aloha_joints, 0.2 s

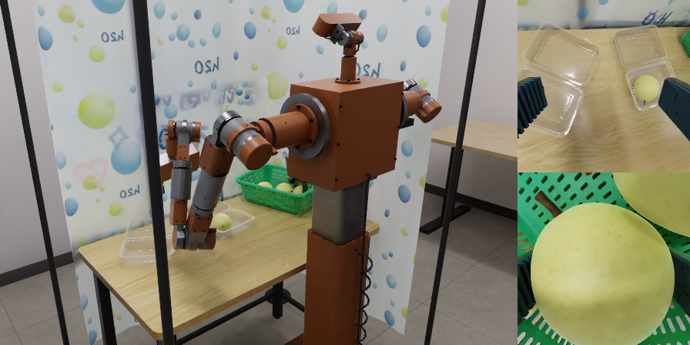R joints -57 107 -83 76 -20 -118 106, 492 -337 42, -18 -1 -98, 94 -31 -17, 76. L joints -113 -86 113 -138 -17 121 -30, 474 284 251, 51 -28 -81, -19 -96 21, 88. Camera -779 960 802, 72 -60 -34, -64 -77 0
[-1.979, -1.509, 1.968, -2.406, -0.305, 2.109, -0.521, 1.00, -0.999, 1.876, -1.451, 1.327, -0.351, -2.057, 1.843, 0.87]

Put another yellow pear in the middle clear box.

[-1.979, -1.509, 1.968, -2.406, -0.305, 2.109, -0.521, 1.00, -1.000, 1.885, -1.462, 1.409, -0.363, -2.102, 1.827, 0.80]
